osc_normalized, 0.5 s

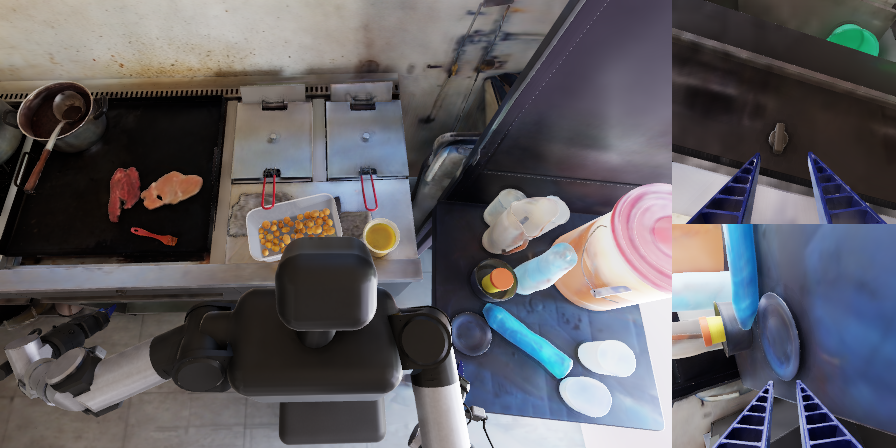R -77 -431 62, 66 -56 -51, -40 32 -86, 23. L 121 688 128, 53 -7 -85, -21 95 -21, 45. Camera -39 -37 1279, 35 -1 -94, -3 -100 0

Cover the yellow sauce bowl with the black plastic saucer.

[0.053, -0.021, -0.072, 0.000, 0.000, 0.000, 0.57, 0.000, 0.000, 0.000, 0.000, 0.000, 0.000, 0.13]
